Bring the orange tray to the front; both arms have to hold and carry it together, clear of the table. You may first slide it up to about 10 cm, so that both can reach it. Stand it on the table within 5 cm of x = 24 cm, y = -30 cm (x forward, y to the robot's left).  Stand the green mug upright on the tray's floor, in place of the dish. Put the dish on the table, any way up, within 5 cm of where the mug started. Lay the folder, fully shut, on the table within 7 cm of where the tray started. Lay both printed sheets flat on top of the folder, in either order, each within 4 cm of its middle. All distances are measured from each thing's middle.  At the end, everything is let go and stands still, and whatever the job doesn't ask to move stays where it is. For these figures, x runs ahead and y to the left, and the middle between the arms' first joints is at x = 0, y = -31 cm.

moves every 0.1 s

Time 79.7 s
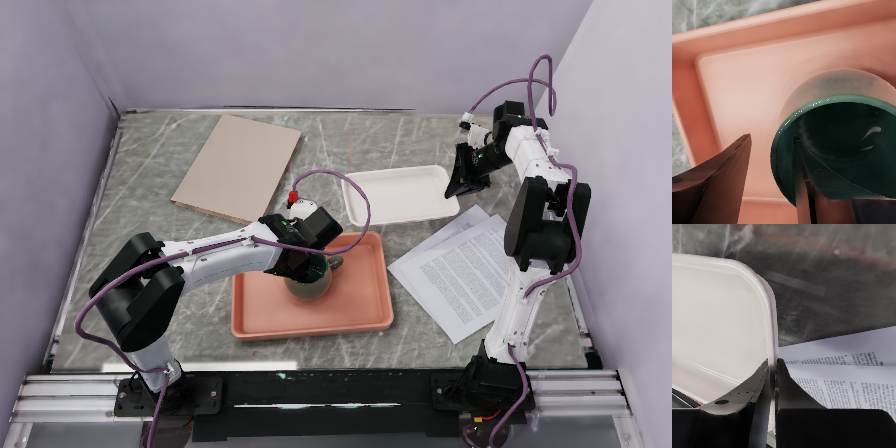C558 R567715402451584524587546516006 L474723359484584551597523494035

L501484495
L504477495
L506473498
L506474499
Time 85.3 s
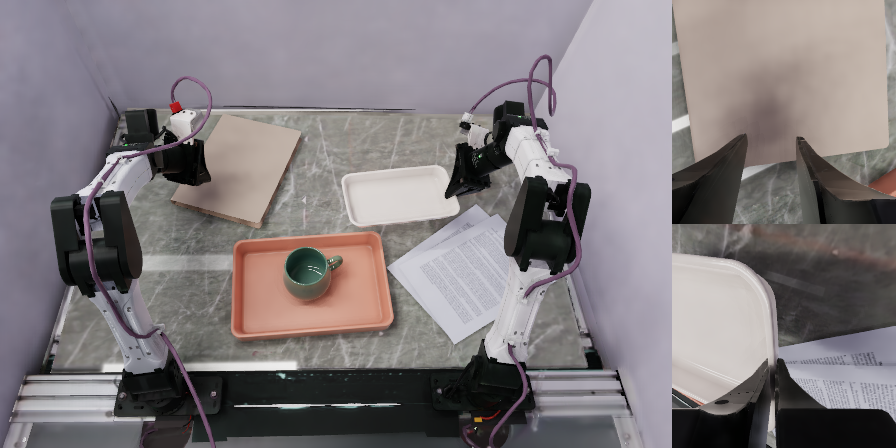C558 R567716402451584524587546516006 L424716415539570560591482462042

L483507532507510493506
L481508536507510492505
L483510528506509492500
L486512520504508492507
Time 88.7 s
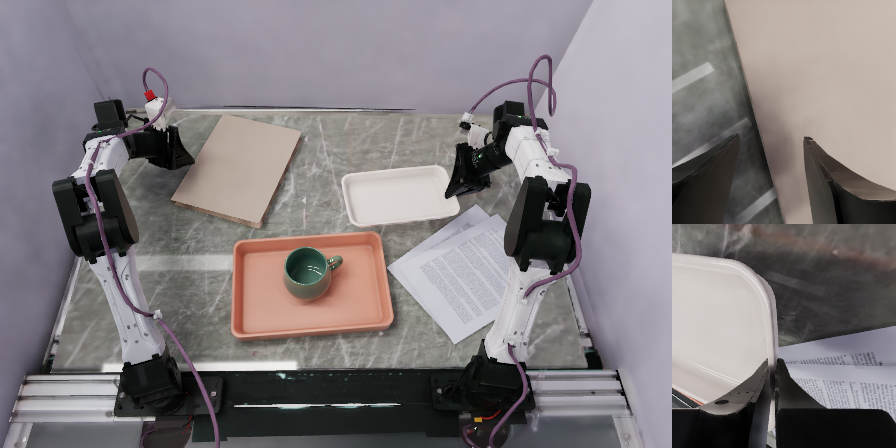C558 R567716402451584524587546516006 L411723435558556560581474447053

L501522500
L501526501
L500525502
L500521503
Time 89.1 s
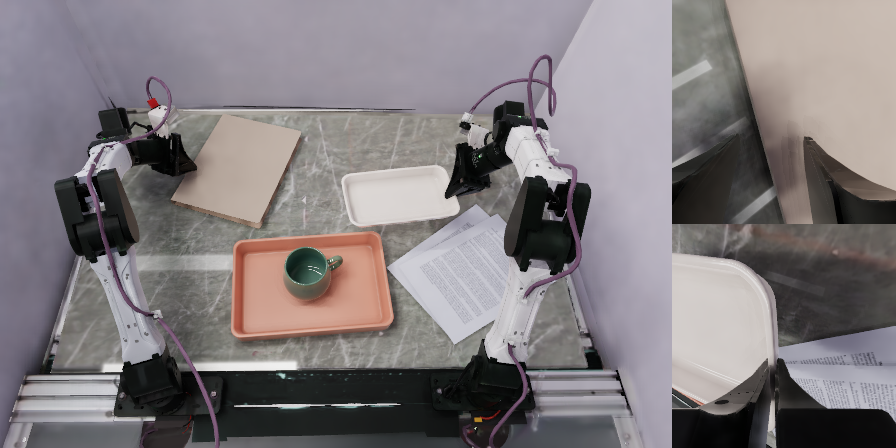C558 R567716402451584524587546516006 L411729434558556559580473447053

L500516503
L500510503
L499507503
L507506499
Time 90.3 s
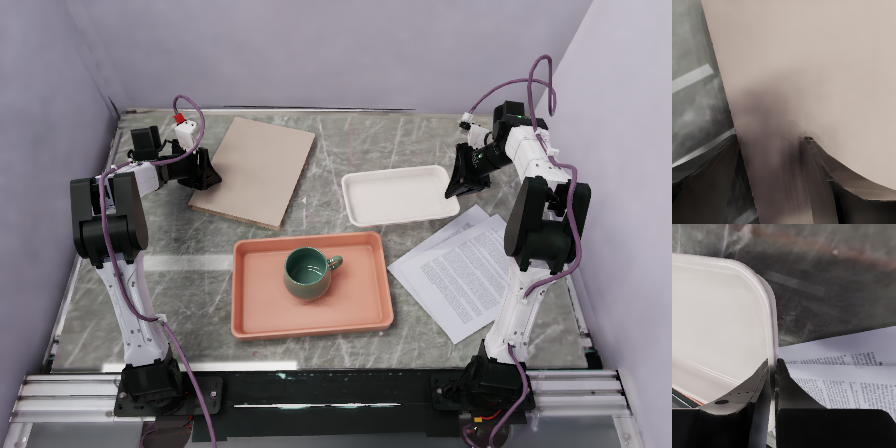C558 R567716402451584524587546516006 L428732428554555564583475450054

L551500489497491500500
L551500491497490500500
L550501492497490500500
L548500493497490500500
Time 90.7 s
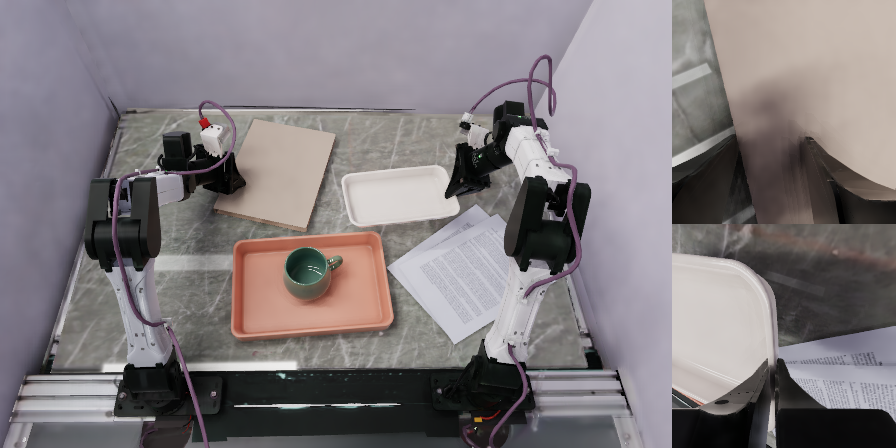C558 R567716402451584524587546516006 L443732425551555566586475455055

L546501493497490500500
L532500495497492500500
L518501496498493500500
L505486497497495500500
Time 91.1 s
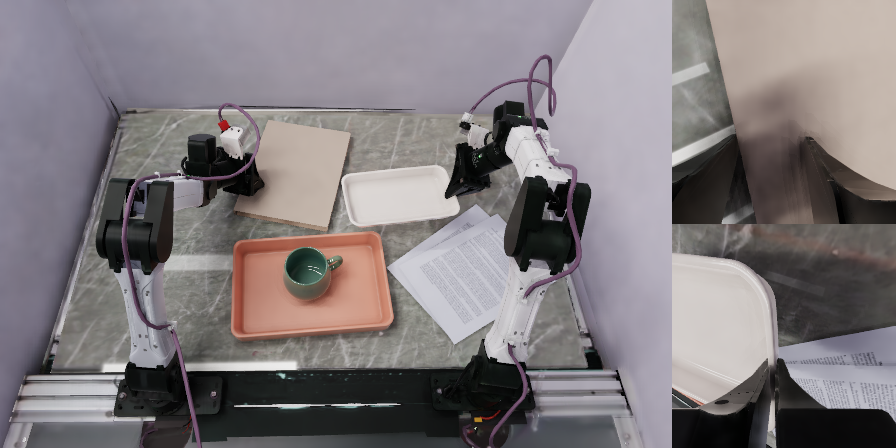C558 R567716402451584524587546516006 L452732425548555568587475459055

L498472498498496500500
L511456489494493499500
L524441482493489497500
L537427479492486495500
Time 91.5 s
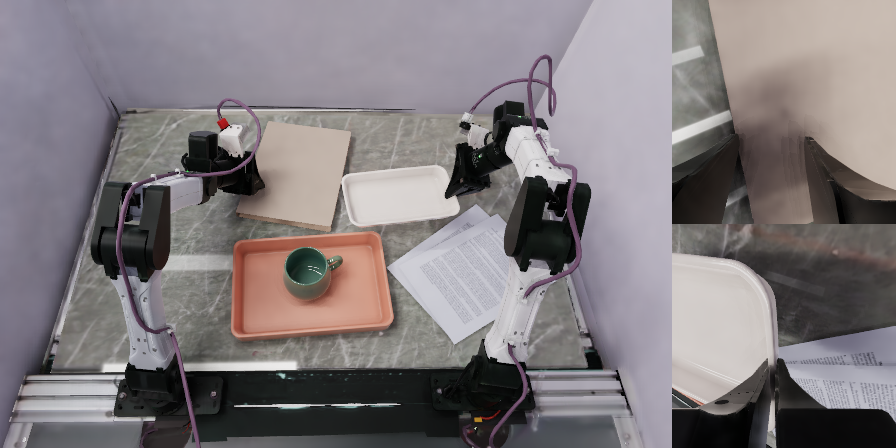C558 R567716402451584524587546516006 L455726420546560566589471465055

L532437487496488496500
L529441486494486496500
L527450483491483496500
L533451475488481495500
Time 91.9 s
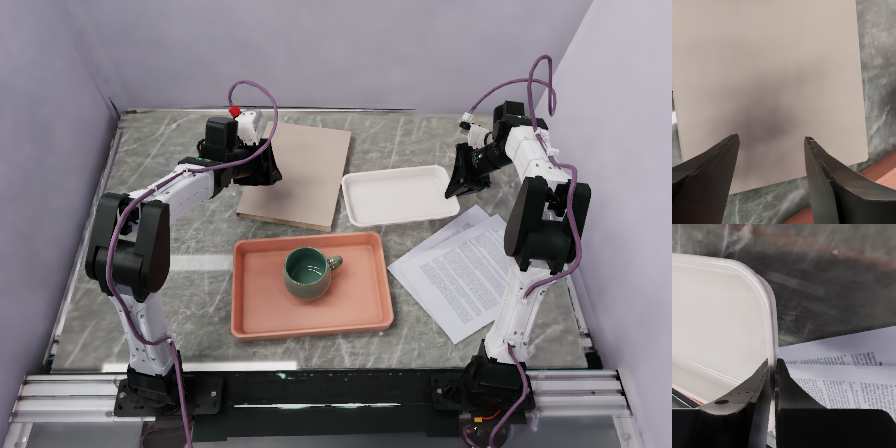C558 R567716402451584524587546516006 L466713414543563565590464475055

L540451473491482495500
L540453474493483495500
L532461477494482495500
L517471487495484497500
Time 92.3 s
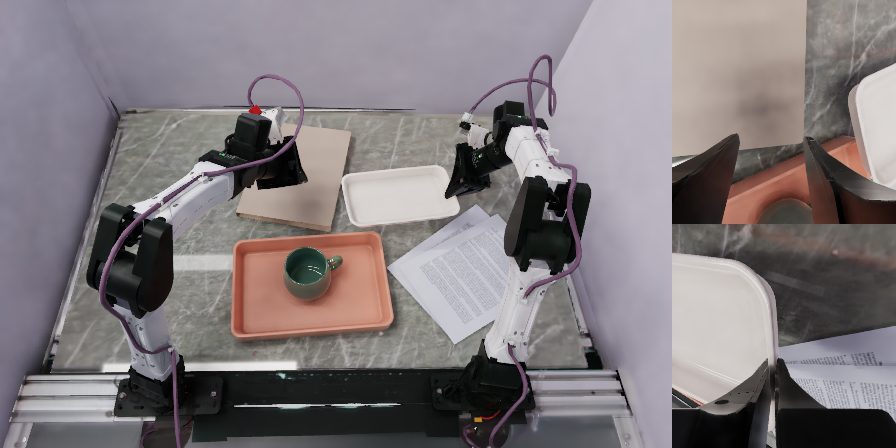C558 R567716402451584524587546516006 L481705404540568562590458487055

L517475487496485497495
L521474486497485497495
L528472483498485496500
L525471486500488497500
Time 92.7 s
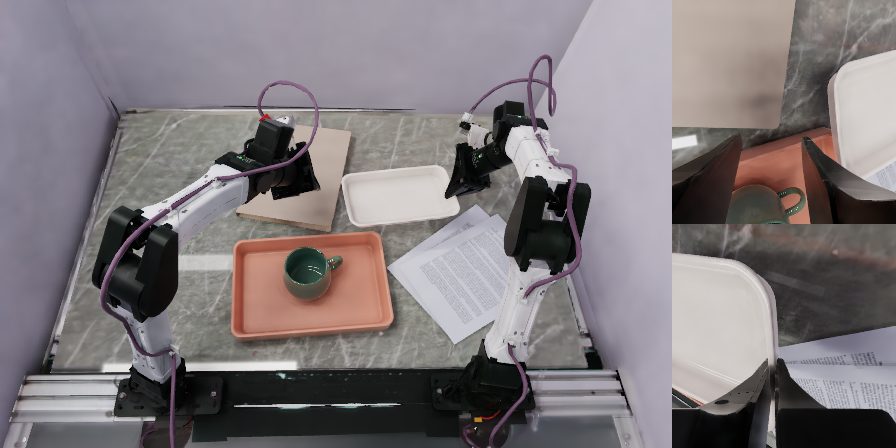C558 R567716402451584524587546516006 L489704397536572559590456498050

L520471490501488497500
L513471495501488497500
L513472496502488497500
L513473495502490497500
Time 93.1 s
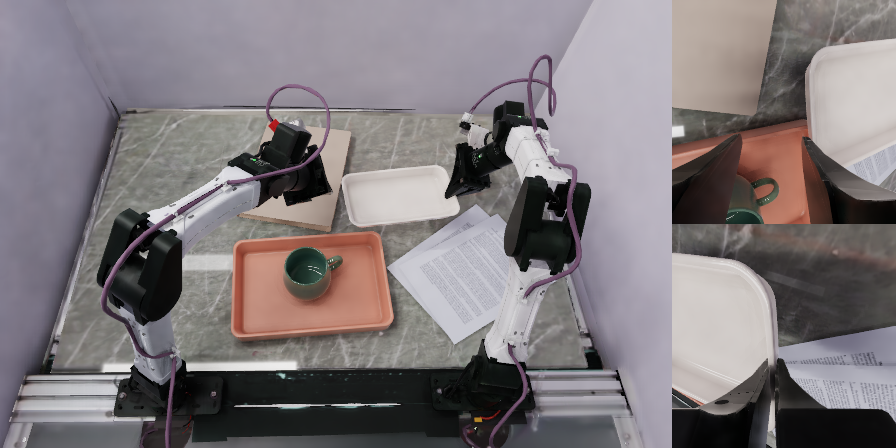C558 R567716402451584524587546516006 L495703394534574558589454505050

L512476496503491498500
L508477498503492499500
L506477501503492499500
L506477501504493499500
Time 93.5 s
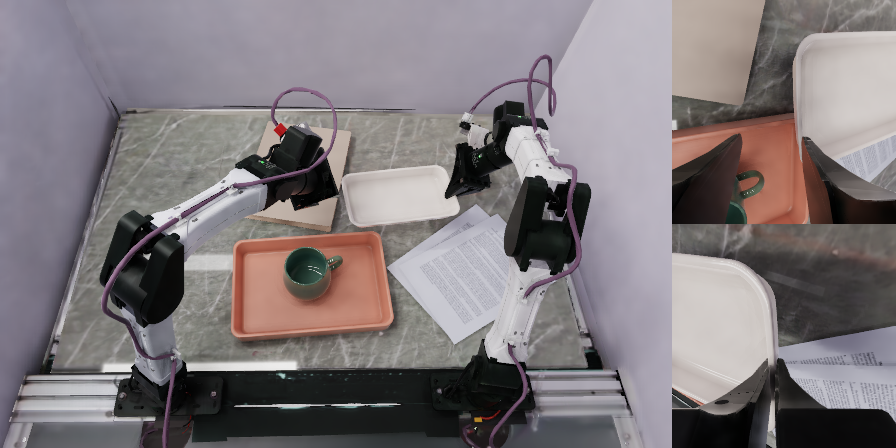C558 R567716402451584524587546516006 L498701391533574558588454509050

L506478501503493499500
L507481500503494499500
L505481502503494499500
L503482504504495500500
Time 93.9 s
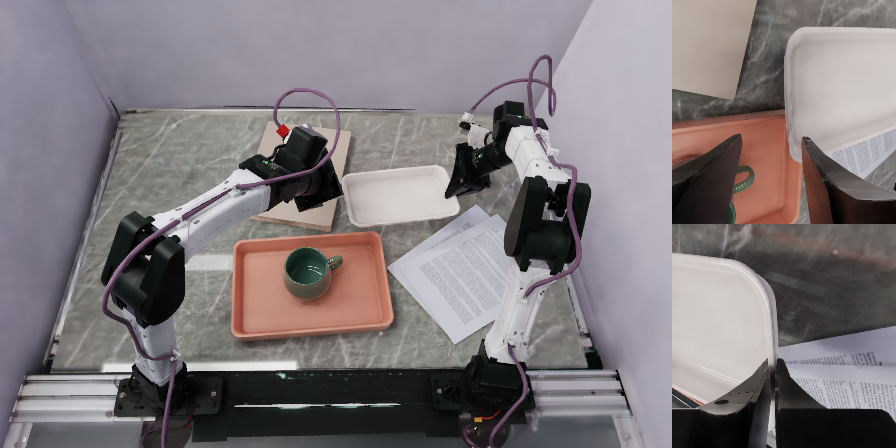C558 R567716402451584524587546516006 L500700389533575558587453511050

L500483505504495500500
L500483506505495500500
L500484506505496500500
L500484506505496501500
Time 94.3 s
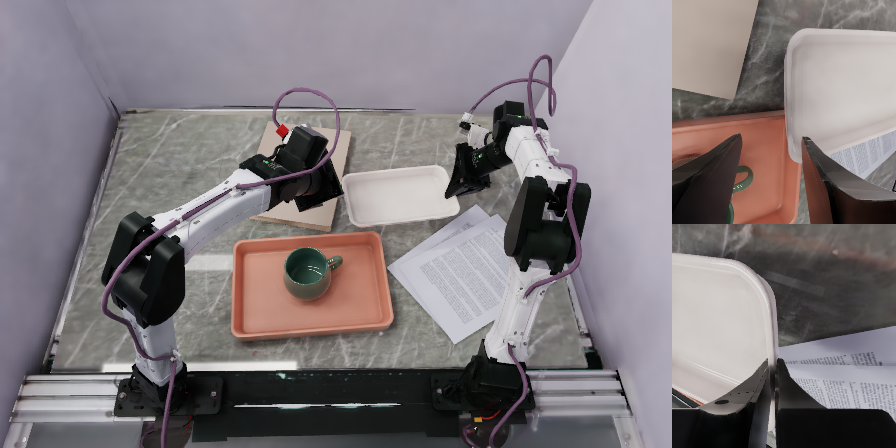C558 R567716402451584524587546516006 L500700390532574559587453512050

L500485505504497500500
L500487504503497500500
L498494502
L498498500
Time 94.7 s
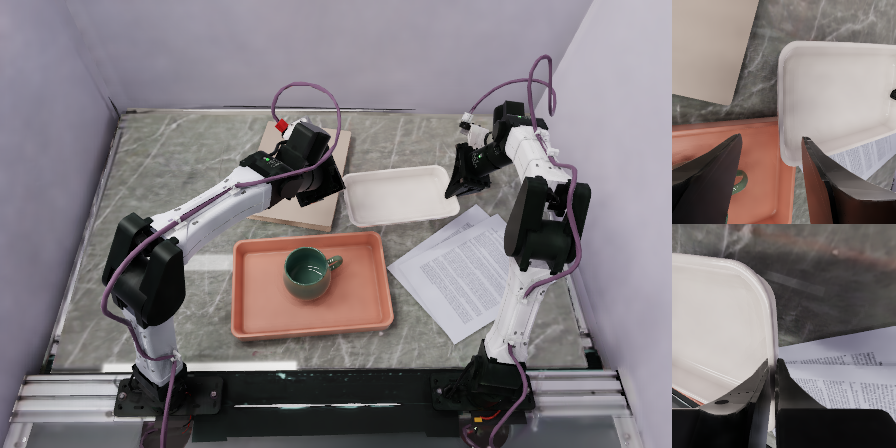C558 R567716402451584524587546516006 L500697391530573562587453514050

L499499499
L500498498
L501498499
L501498499
L501498499
L501498499
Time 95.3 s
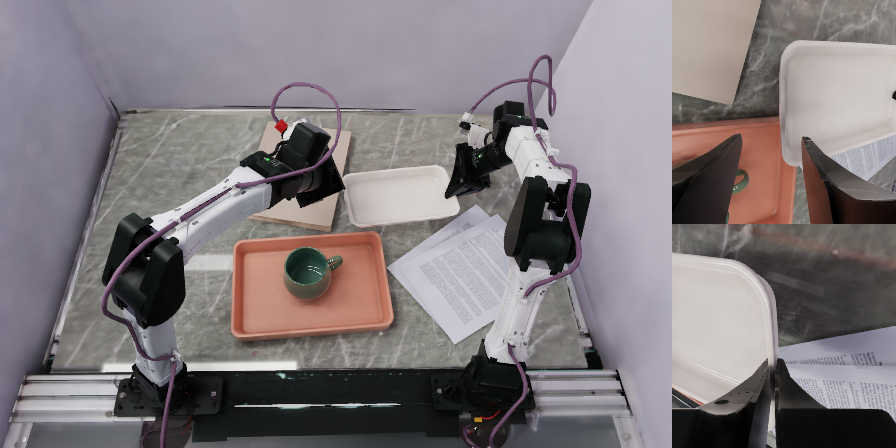C558 R567716402451584524587546516006 L500697391529573562587453514050

L501498499
hold
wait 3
L509513502
L519524504499499501500
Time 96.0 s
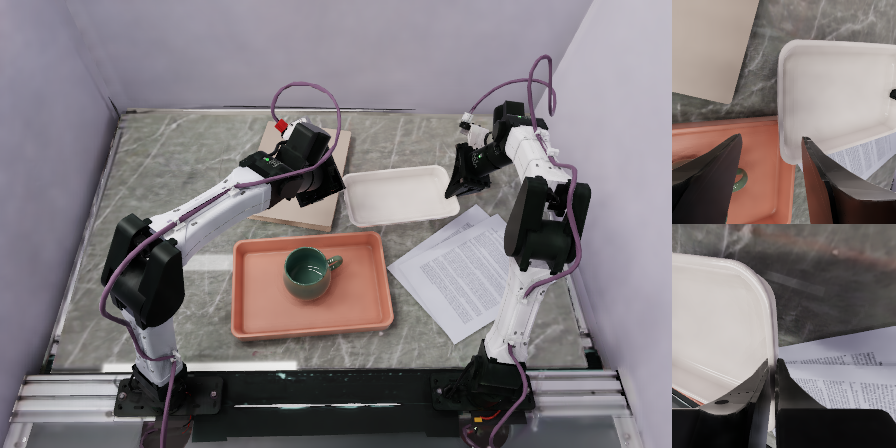C558 R567716402451584524587546516006 L500696391530573562587453514050

L527535506498499502500
L523536508498498503500
L520542512498498503500
L517541515500497502500
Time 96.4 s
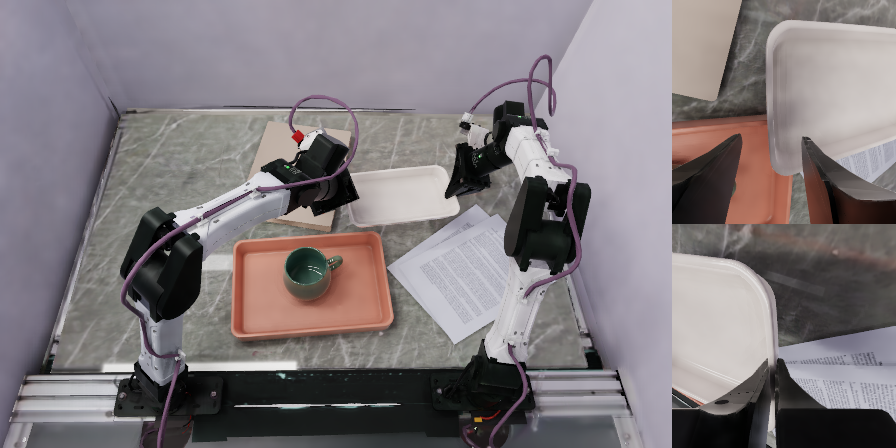C558 R567716402451584524587546516006 L507705390529575559588455514050

L516535517502497500500
L516534516
L511525513
L506518511
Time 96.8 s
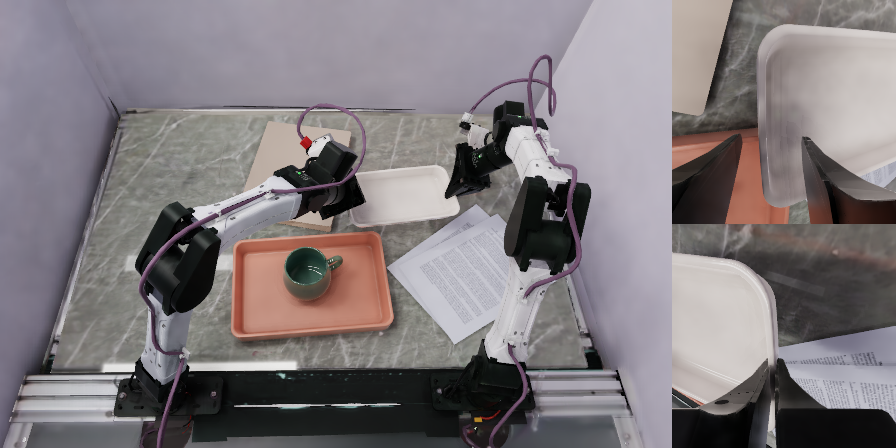C558 R567716402451584524587546516006 L511711392529574560588454515050

L503514509
L502513507
L501514506
L501514505
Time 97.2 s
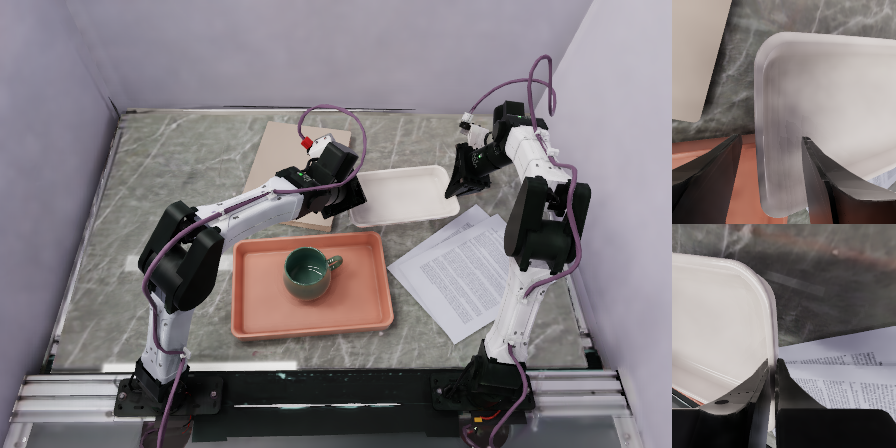C558 R567716402451584524587546516006 L511712394528574561587454515050

L500510503500500502460
L500504502500500501460
L500499501500500500461
L501497500500500499487
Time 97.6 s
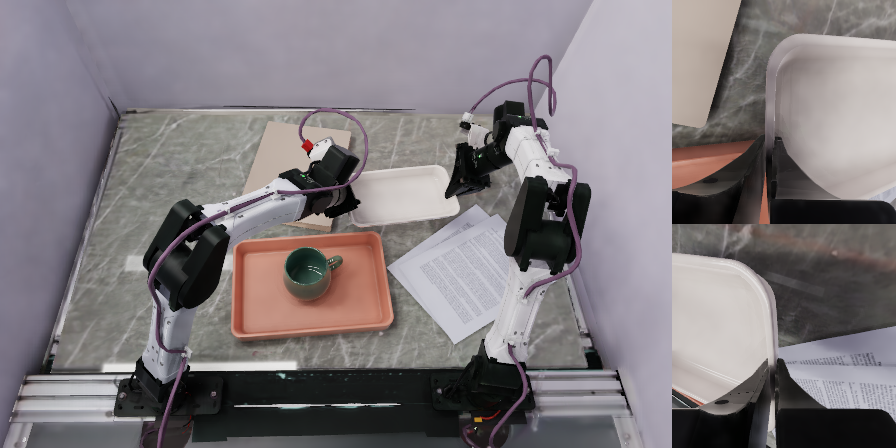C558 R567716403452584524587546516006 L511715394526575561588456516008

L502496500500501499493
L502496500500501498493
L502496500500501498493
R499500500500500500532 L503496500
R499500500500500500532 L502497500
R500500500500500500528 L502496500
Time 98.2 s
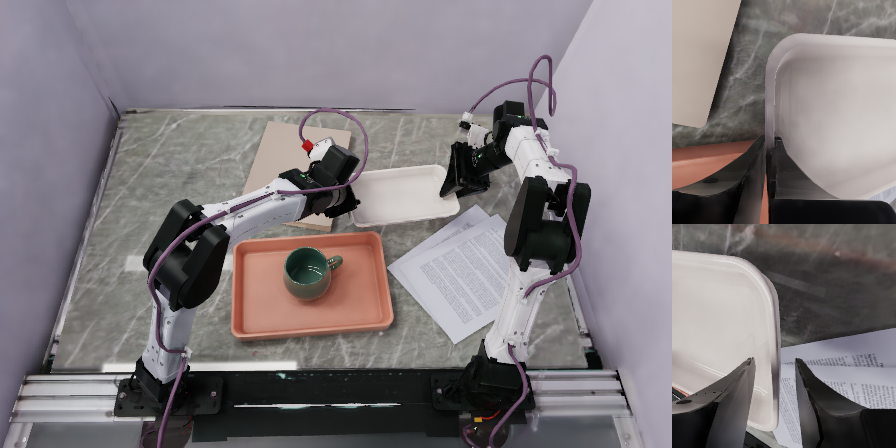C558 R567715403451584524587547516035 L511715394526575561588456516008

L502497501
L501497501
L501497501
L501497502
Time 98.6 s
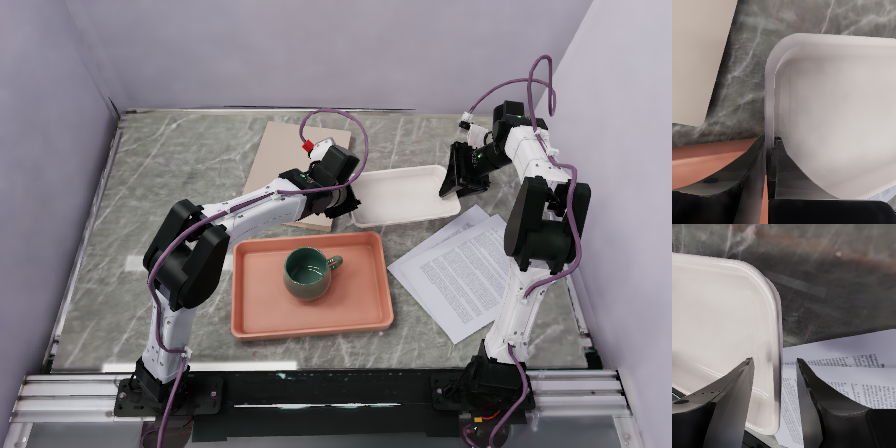C558 R566715403451584524587547516036 L511715394527575561588456516007

R509488500 L501497502
R516474499 L500497502
R523462500 L501497502
R522467499502503497500 L486496502501496500493
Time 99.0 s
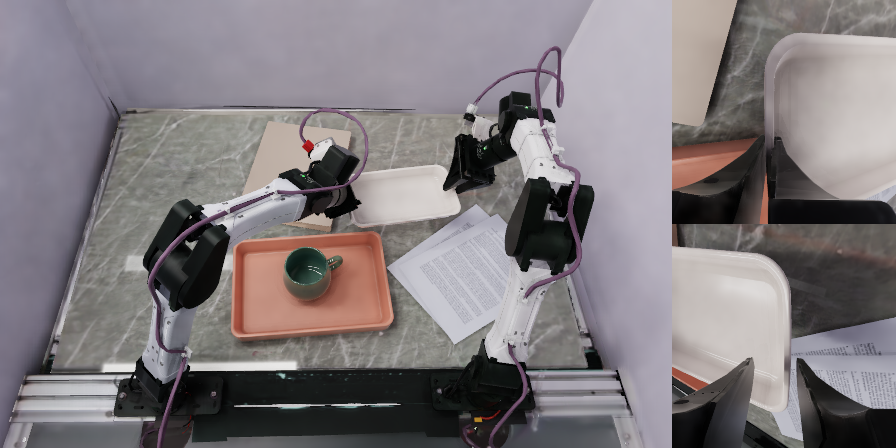C558 R569708404451583526587546516036 L511715394527575560588456516007

R518481493501507495500 L471495502501491500493
R512495487499509494500 L457494502502488500493
R509499489499508494500 L459493502502488499493
R509499497503511492508 L456486505503487498493
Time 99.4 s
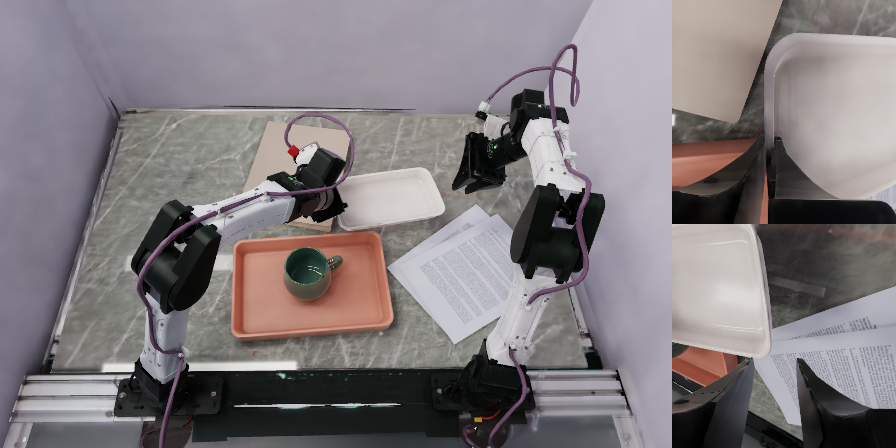C558 R571704399454585527589544511037 L502717393522577560588458522007

R509502503505513491508 L457481508505487497493
R509504502505516489506 L451484505504487497493
R508502507505513491500 L460487503504489499494
R509501508506514490500 L459489504504489499494
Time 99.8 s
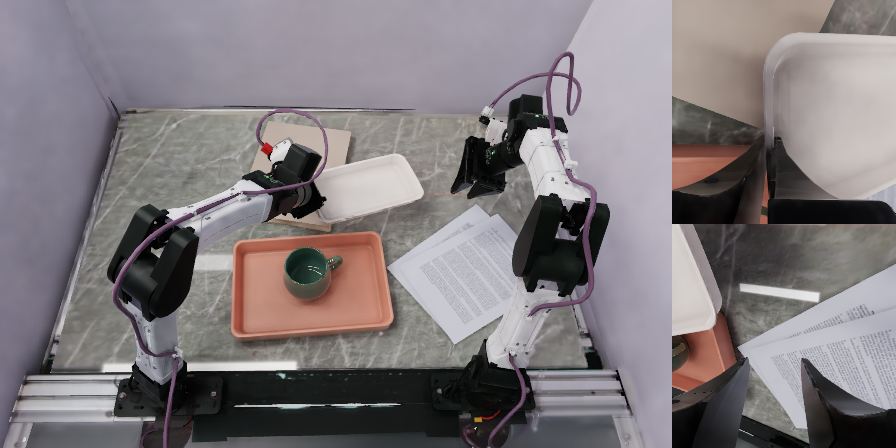C558 R571704397463587533592539502044 L490714395517576563585456530007

R510502508506515490500 L459492503504489499494
R510506503506517489500 L451495501503489499494
R509503505506513490500 L459494502503490499494
R509501507507515489508 L459493504503487499494
